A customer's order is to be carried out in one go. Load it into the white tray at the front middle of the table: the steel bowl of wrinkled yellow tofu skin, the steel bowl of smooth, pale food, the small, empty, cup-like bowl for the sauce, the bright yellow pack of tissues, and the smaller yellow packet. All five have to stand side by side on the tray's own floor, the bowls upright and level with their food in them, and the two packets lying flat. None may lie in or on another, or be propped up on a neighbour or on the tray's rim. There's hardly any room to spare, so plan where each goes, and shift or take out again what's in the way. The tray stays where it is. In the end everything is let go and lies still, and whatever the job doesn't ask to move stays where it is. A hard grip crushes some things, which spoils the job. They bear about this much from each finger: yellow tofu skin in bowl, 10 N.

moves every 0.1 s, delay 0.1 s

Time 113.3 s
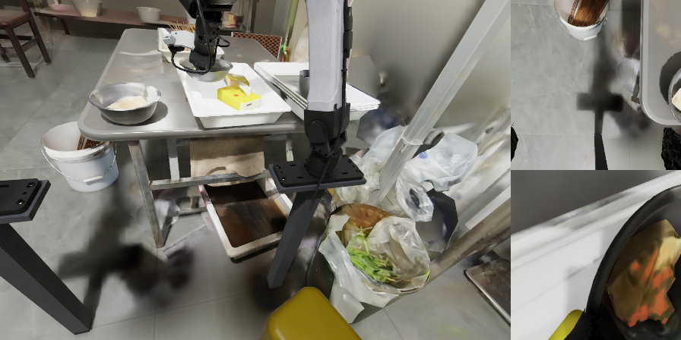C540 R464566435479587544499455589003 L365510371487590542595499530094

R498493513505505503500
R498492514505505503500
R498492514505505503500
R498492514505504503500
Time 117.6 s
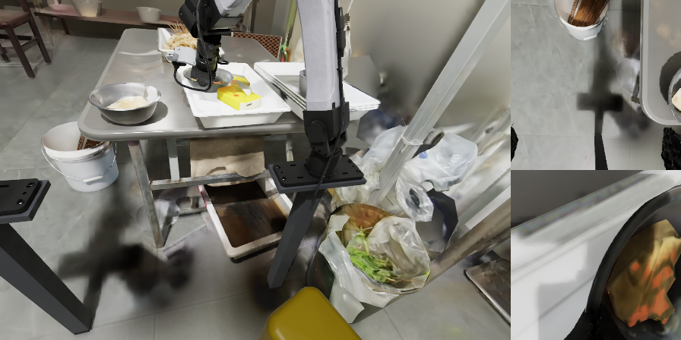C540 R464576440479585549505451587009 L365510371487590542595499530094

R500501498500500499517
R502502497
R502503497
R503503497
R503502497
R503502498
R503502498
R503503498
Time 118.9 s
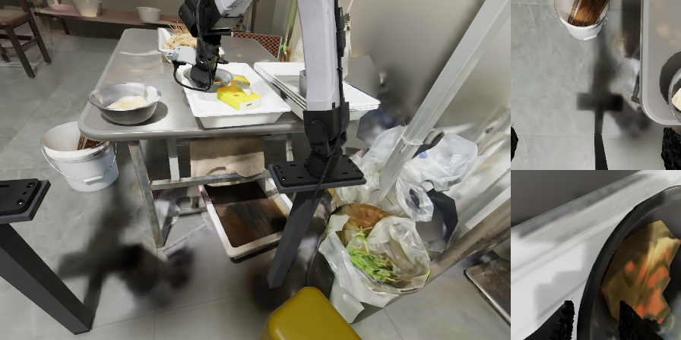C540 R464576440480584550505450586032 L365510371487590542595499530094

R501501499
hold
hold
hold
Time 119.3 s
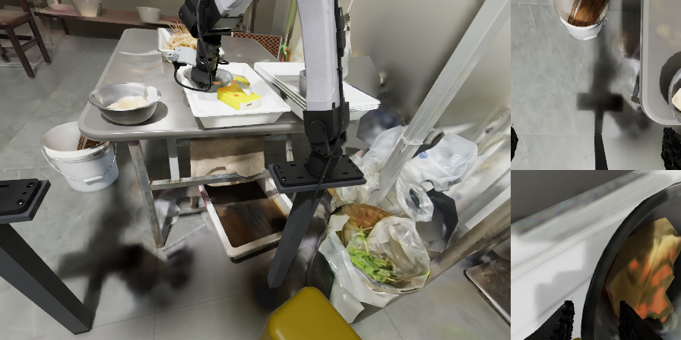C540 R465576440480585549505450587032 L365510371487590542595499530094

hold
R496480504503500504500
R492461506507500508500
R491452500507500508500
R490443493507500508500
R491441486501501507500
R490445480496503506500
R489450480489506506500
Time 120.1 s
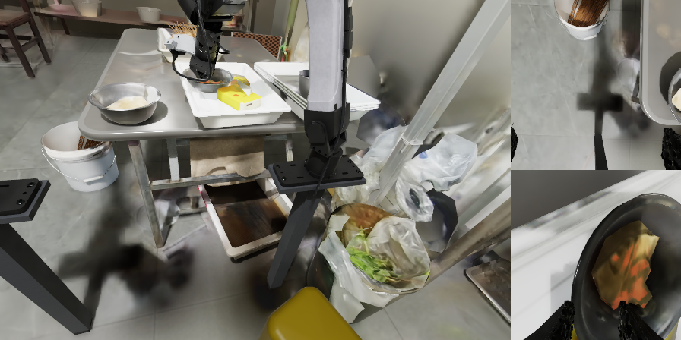C540 R464567437478583551506449586032 L365510371487590542595499530094

R490454479483509506500
R487460476479510506500
R484471471475510506500
R481490467472510504500
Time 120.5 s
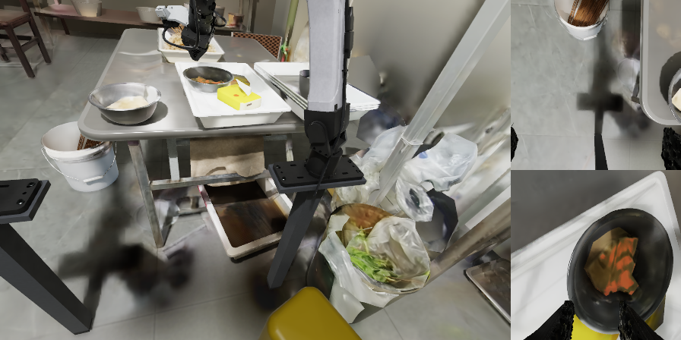C540 R461552435478587544515458590032 L365510371487590542595499530094

R479503463469509503500
R475507462469509504500
R472506464470510506500
R469507466471511507500
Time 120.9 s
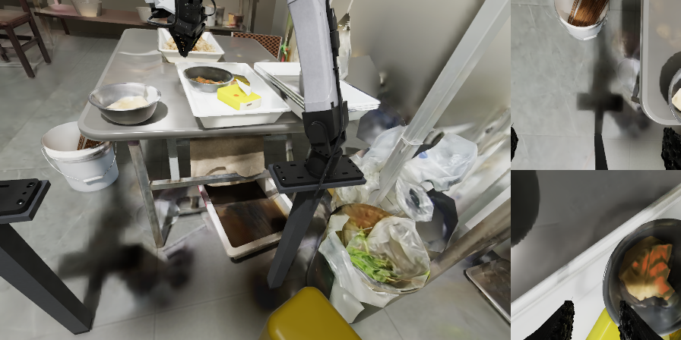C540 R454551429479595525523480595032 L365510371487590542595499530094

R467509467471511508500
R466511468471511509500
R468511469473510510500
R475506474478508509500
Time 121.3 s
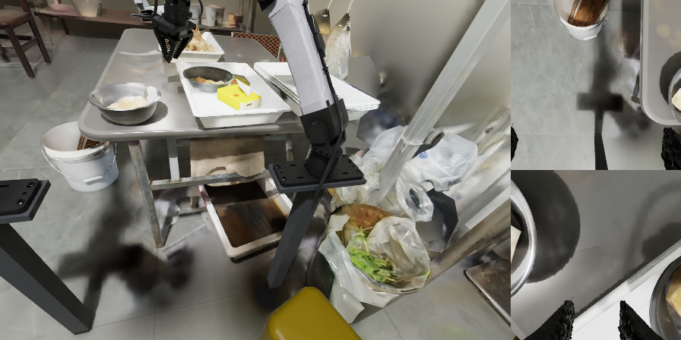C540 R446555425475597508532501595032 L365510371487590542595499530094

R476502476481507509500
R475499480484506510500
R475499482485506510500
R477499484487505509500
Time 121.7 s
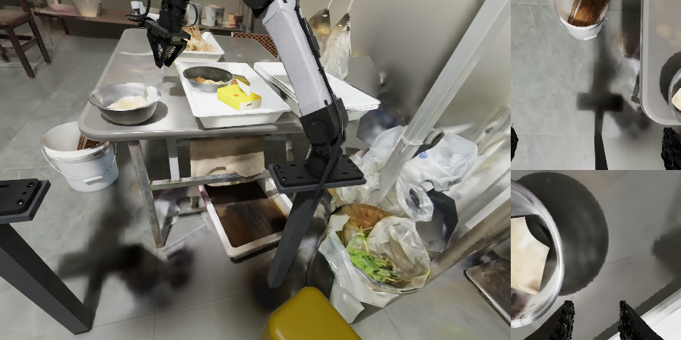C540 R440559420470595493540519590032 L365510371487590542595499530094

R480501485488504507500
R482500487490503507500
R483500488491502507500
R484501489492502507500
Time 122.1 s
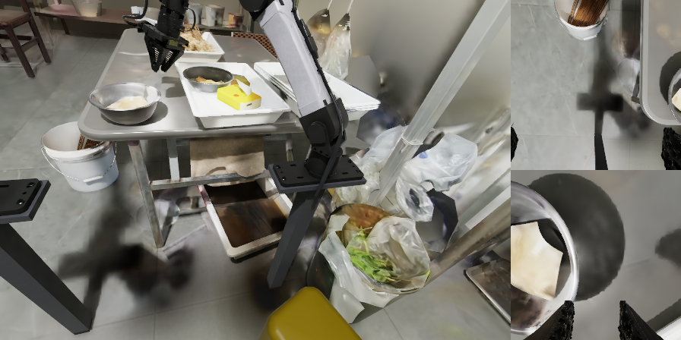C540 R439561417468594486543527586032 L365510371487590542595499530094

R485504489492502506500
R486505490493502505500
R487504491494501505500
R488503492495500505500
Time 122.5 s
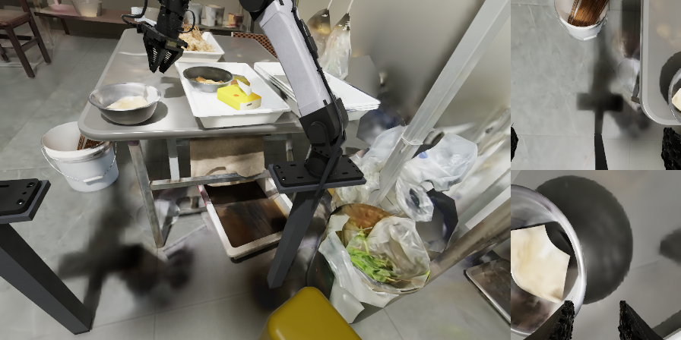C540 R438561416466593484544531584032 L365510371487590542595499530094

R488502492495500504500
R489501492495500504500
R488501492495500504500
R489499494496500504500
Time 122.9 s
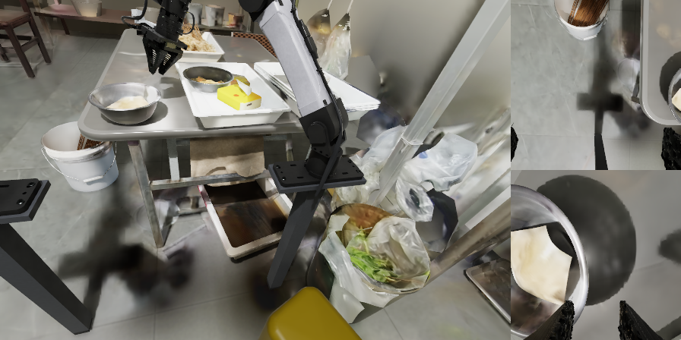C540 R437563415465592482544533583032 L365510371487590542595499530094

R492497497498500504500
R495495500500500503500
R497495502
R499496501
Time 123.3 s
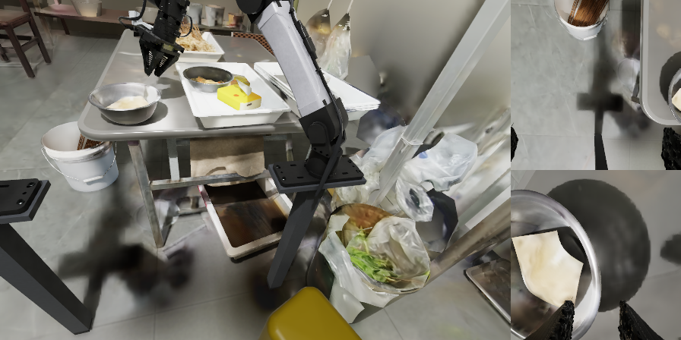C540 R435563414463590479543537582032 L365510371487590542595499530094

R500496501
R500497501
R500497501
R500497501
R500497501
R500497501
R500497501
R500497501
R500497501
R500497501
R501498500
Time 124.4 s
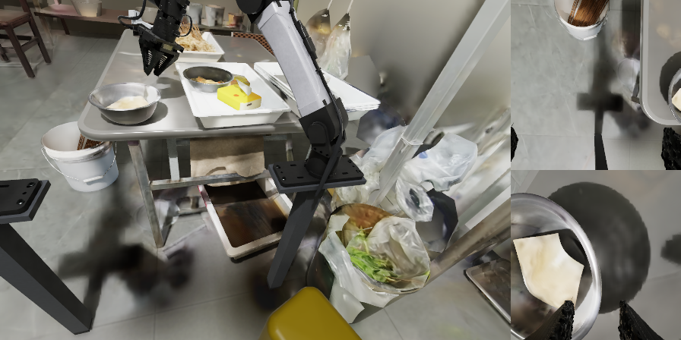C540 R435563414462590479543537582032 L365510371487590542595499530094

hold
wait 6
R498509497
R496517494
R495520493
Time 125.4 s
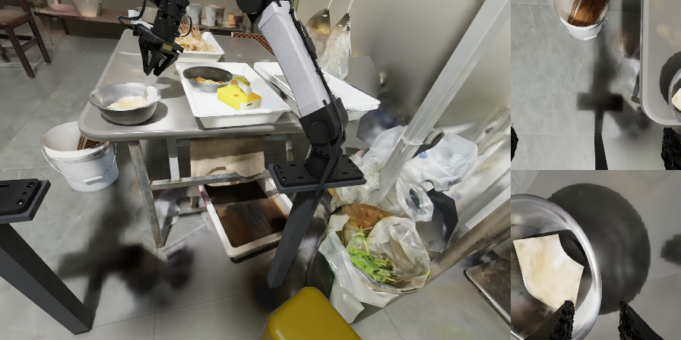C540 R434564414462590479543537583032 L365510371487590542595499530094

R493518495
R492513499
R494512501
R496511501
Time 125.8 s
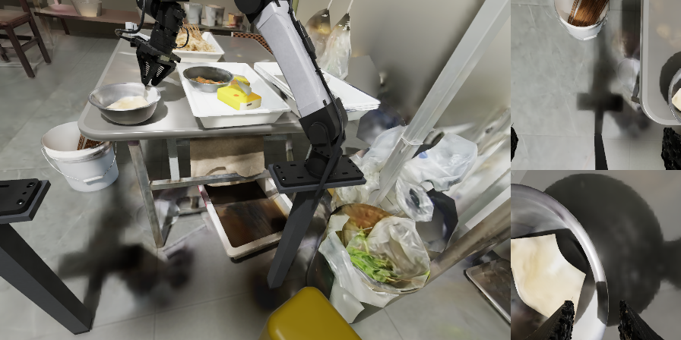C540 R433570411463590478542537583032 L365510371487590542595499530094

R497510501
R497510500
R497511499
R498511499
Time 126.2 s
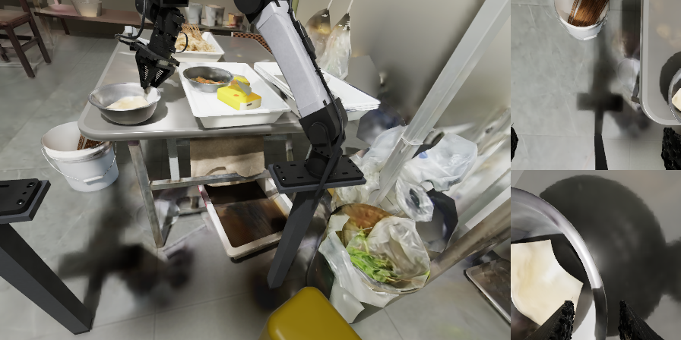C540 R432572411462590479542537583032 L365510371487590542595499530094

R498511499
R499510500
R500508500
R500507501
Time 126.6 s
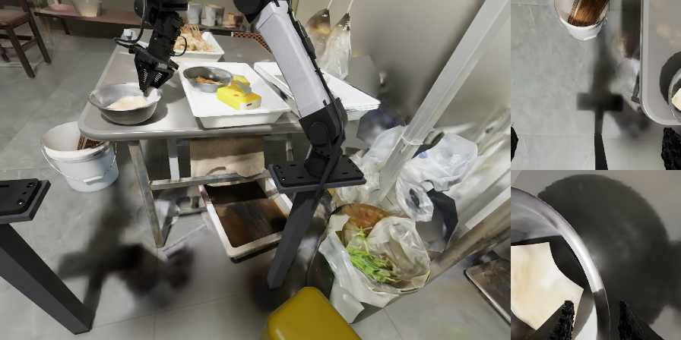C540 R431573410462590479542537583032 L365510371487590542595499530094

R501507501
R501507500
R502507500
R501506500
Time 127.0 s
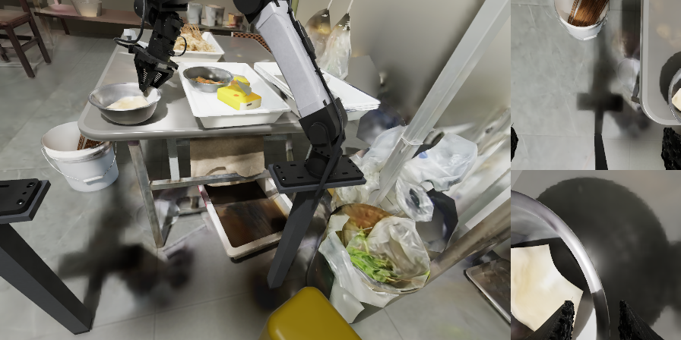C540 R431574410461590480542537583032 L365510371487590542595499530094

R501505500
R500504500
R500503500
R500503499
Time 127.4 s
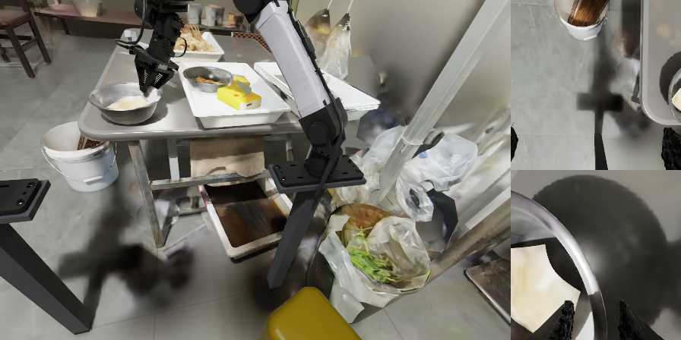C540 R431574410462590480543536583032 L365510371487590542595499530094

R501504499
R501503499
R501503500
R501503500
R500503500
R501503500
R500502500
R500502500
R501502500499500500468
R500502500499500500468
R500502500499500500488
R501503501
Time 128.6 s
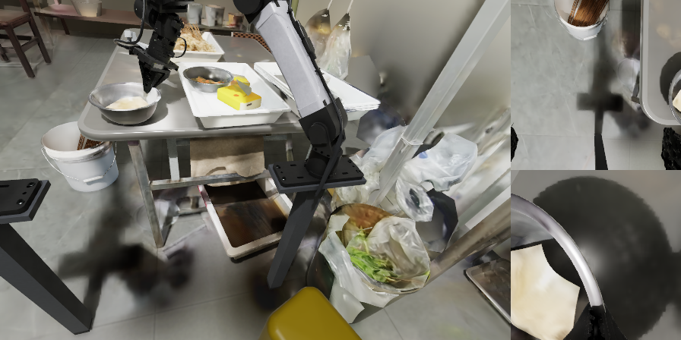C540 R431574410461590480543537582004 L365510371487590542595499530094

R501503500
R501503500
R497480504503500504498
R492458507506500509498
R493446507507501509498
R493434506507502510498
R503421505506509509498
R505426502505508509498
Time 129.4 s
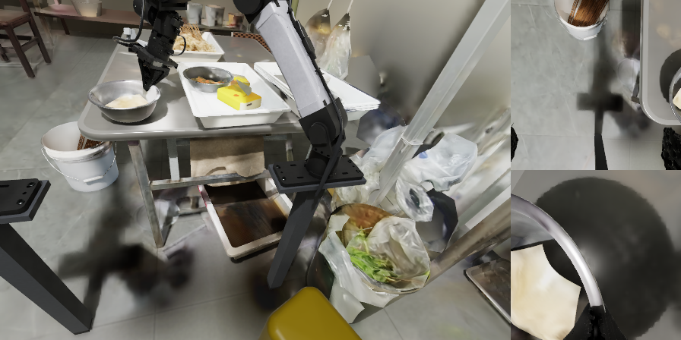C540 R430572411460590482543535583004 L365510371487590542595499530094

R515421499503514508498
R526433496501517506498
R539444495498520503498
R540451497498519503498
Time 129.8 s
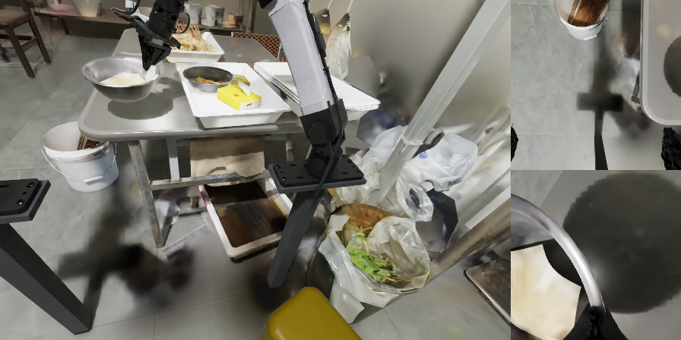C540 R433559411456589488549535580004 L365510371487590542595499530094

R542456502499520504498
R544460503500521504498
R543463502501520504498
R540462504503520506498
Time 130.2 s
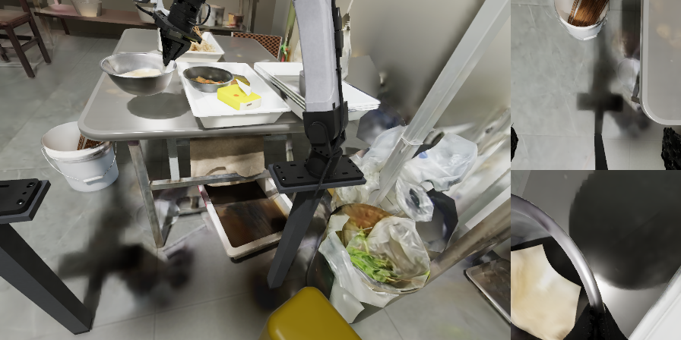C540 R449553409459591493566535567004 L365510371487590542595499530094

R540464506504520507498
R540466506504520507498
R540469508505520508498
R539471508506520508498
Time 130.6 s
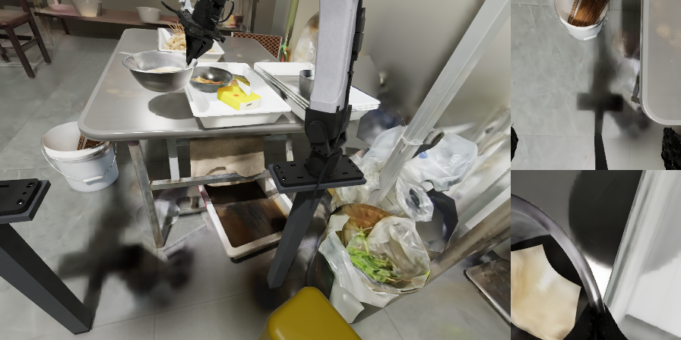C540 R463550408460592499578534553004 L365510371487590542595499530094

R539474508506520507498
R538477509506520507498
R539481509506520507498
R539484508506520507498
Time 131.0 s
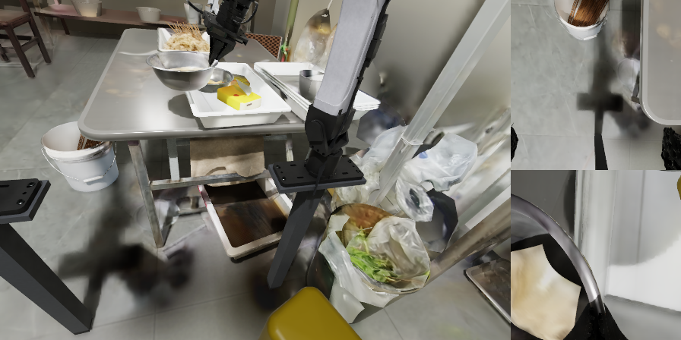C540 R477550409461592506586534537004 L365510371487590542595499530094

R538489508506519506498
R535493509507519506498
R532496510508518506498
R520491510508513506498
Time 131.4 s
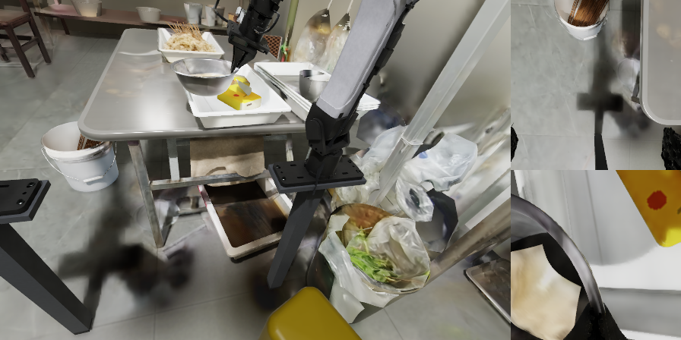C540 R491553409464593512592533520004 L365510371487590542595499530094

R512492511509511507498
R507493512509510507498
R508496511509510507498
R506493512509509506498
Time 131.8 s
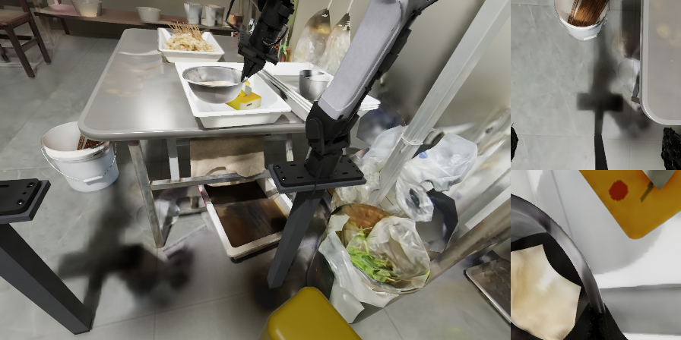C540 R497557409466593515594533512004 L365510371487590542595499530094

R501490513509508506498
R498488513509506506498
R498489512508506506498
R498490511507505505498
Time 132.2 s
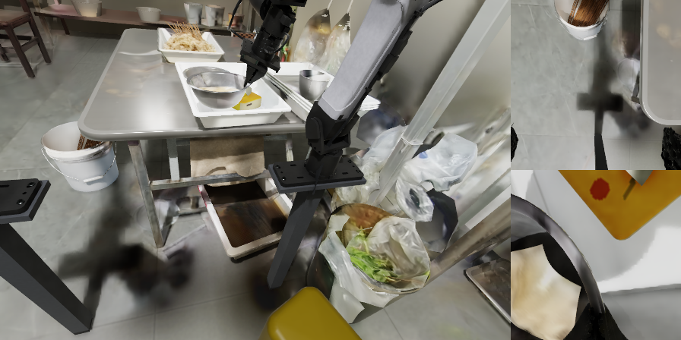C540 R499561409467593517594533506004 L365510371487590542595499530094

R498491510507505505498
R498493510506505504498
R498492510506505504498
R498489510506504504498
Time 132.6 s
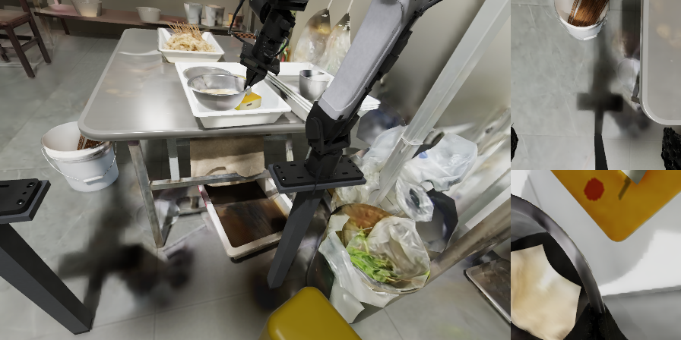C540 R499563409467593518594533504004 L365510371487590542595499530094

R497488510506503504498
R497489509506502504498
R497489509506502504498
R497489509506502504498
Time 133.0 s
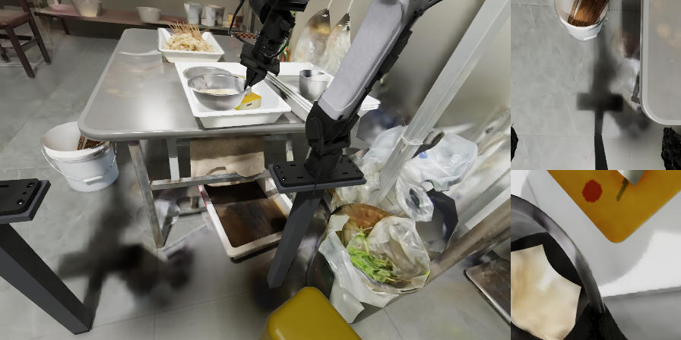C540 R499563410467593518594533503004 L365510371487590542595499530094

R498489508505502504498
R499490506505502503498
R499491504504501503498
R499494502502501502498
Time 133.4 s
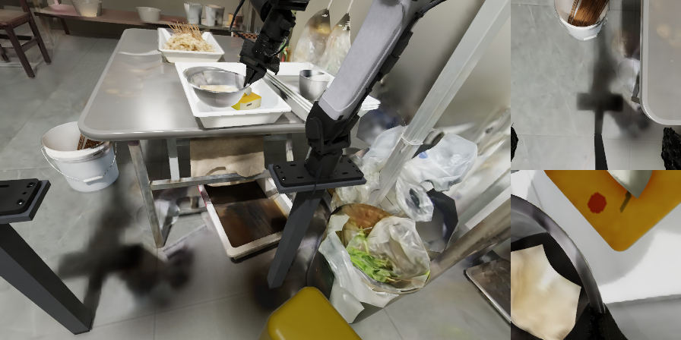C540 R499561411465591522594535503004 L365510371487590542595499530094

R500498500
R500500500
hold
hold
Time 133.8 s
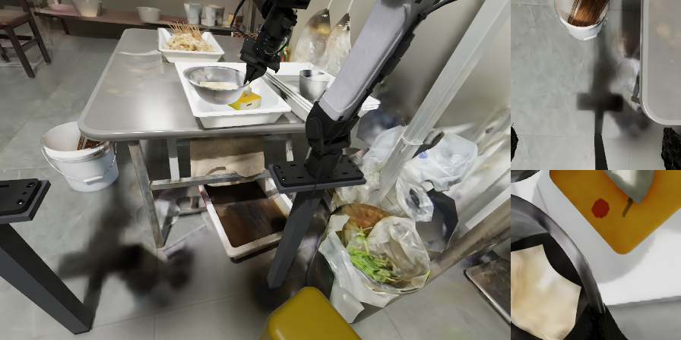C540 R499560412464590524593536503004 L365510371487590542595499530094

R500511501
R500520502
R500522503499499501498
R498522503
R496520504
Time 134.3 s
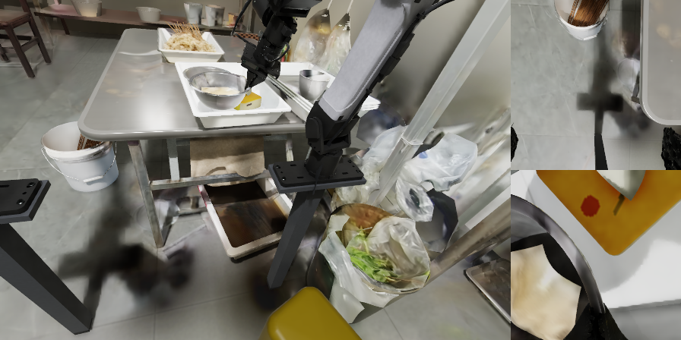C540 R500564412465590524593536501004 L365510371487590542595499530094

R495519502
R495515501499498501498
R495513500498498501498
R495512500498498501498
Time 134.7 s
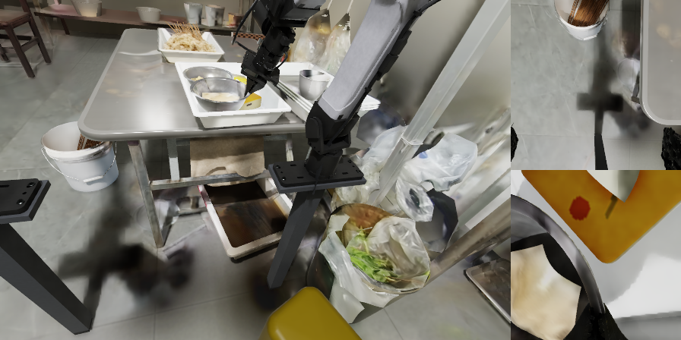C540 R500568413465590525593536501004 L365510371487590542595499530094

R496514499498498501498
R497515498498497501498
R496514498498497501498
R496512498498497501498
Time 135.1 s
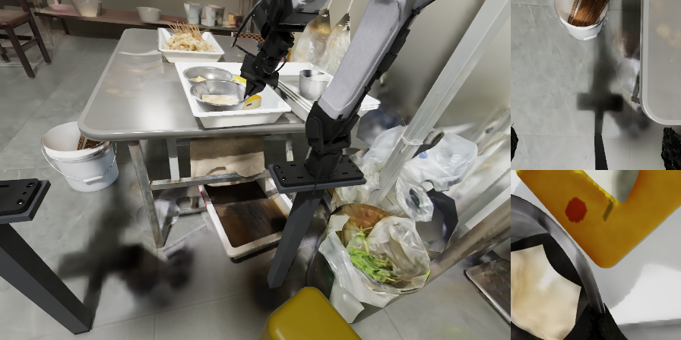C540 R500571413465590525593536501004 L365510371487590542595499530094

R495511498498498501498
R496509498498498501498
R496508497497497500498
R496508497497497500498
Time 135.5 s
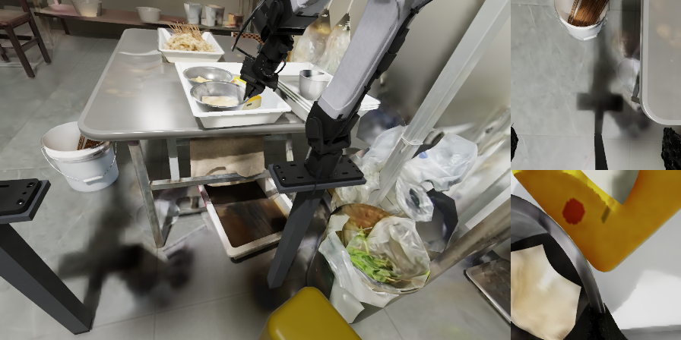C540 R499572413464590526593537502004 L365510371487590542595499530094

R497508497497497500498
R497507497497498500498
R498506497498498500498
R498503498
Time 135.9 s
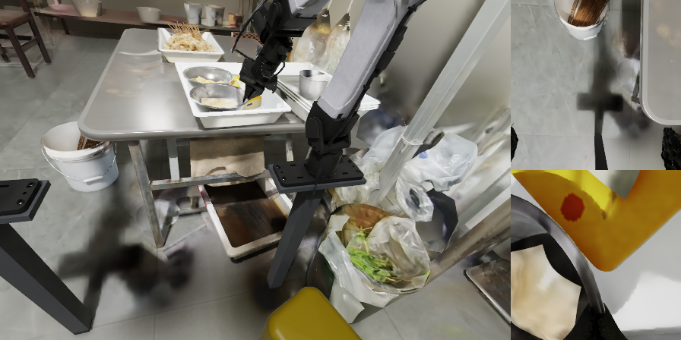C540 R499573413464590524593537501004 L365510371487590542595499530094

R499502498
R499502498
R500502498
R500502498
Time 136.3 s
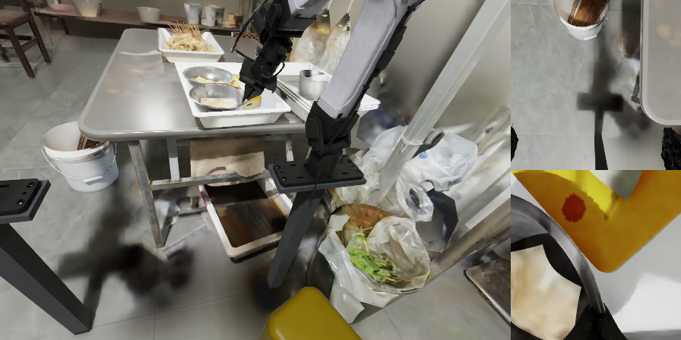C540 R499573413463590524593537502004 L365510371487590542595499530094

R500502498
R501502498
R501501498
R501502498
R501502498
R501502498
R501495498501500500498
R500488498502500501498
R501488496
R501488494
R501491494
R499494496
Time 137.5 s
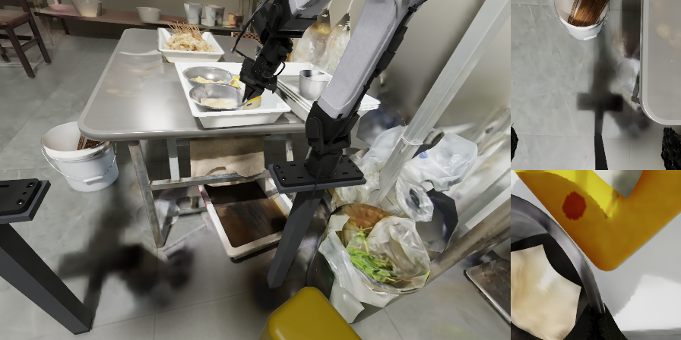C540 R499573413463590524593537503004 L365510371487590542595499530094

R499497497
R499500497500501500498
R499501497
R499501497
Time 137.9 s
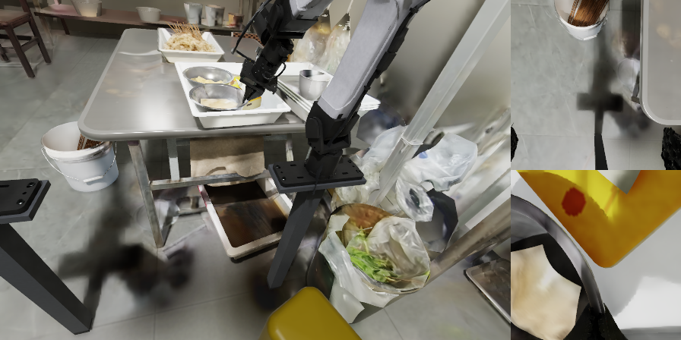C540 R499573412462589524592538503004 L365510371487590542595499530094

R499501497
R499500497
R499501497
R499501497
R500501498
R501500498
R502500498
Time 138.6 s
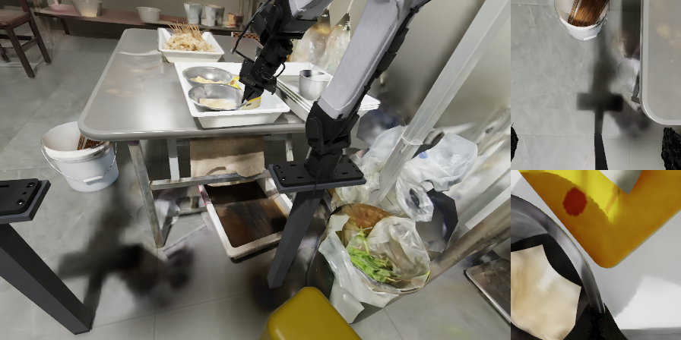C540 R498573412462589524592538503004 L365510371487590542595499530094

R502500498
R502500499
R503500499
R502500498
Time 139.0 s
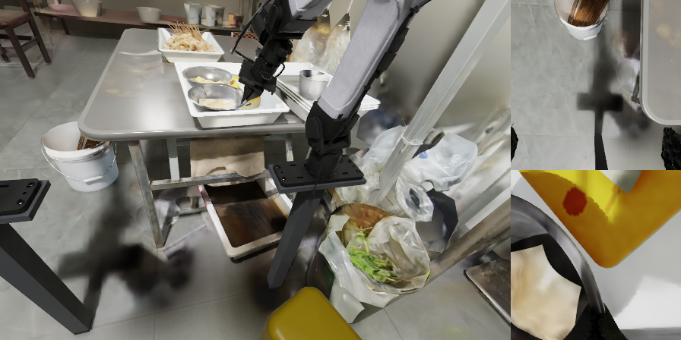C540 R498573412462589524592538503004 L365510371487590542595499530094

R502500498
R502500498499500499530
R502500499499500499530
R502500500499500500520
R501498503
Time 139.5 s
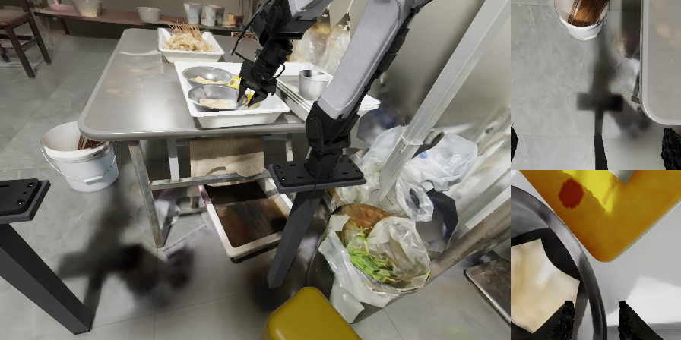C540 R498574411463590523593538503032 L365510371487590542595499530094

R500498503
R500498503
R500498503
R500498503
R499498503
R499498503
R499498503
R499498503
R499498503
R499498503
R499498502
R499498502
R499498502
R499498502
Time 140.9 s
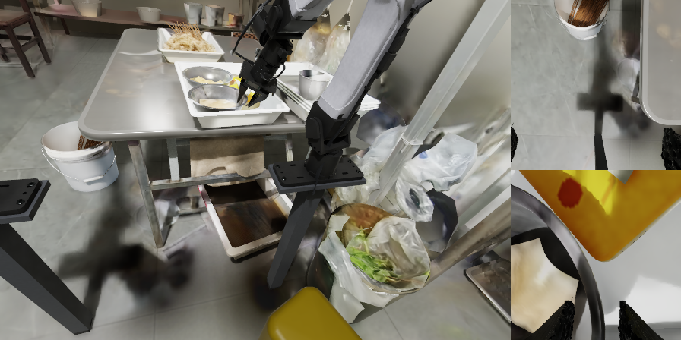C540 R499574411463590523593538503032 L365510371487590542595499530094

hold
hold
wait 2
R500488504503500501500
R500475509506500503500
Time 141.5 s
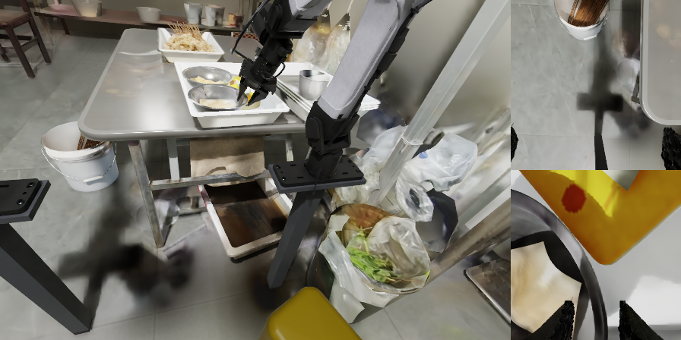C540 R498573411463590524593538503032 L365510371487590542595499530094

R507464508505500502500
R515458505504499502500
R511464506500492497500
R505475507496485493500
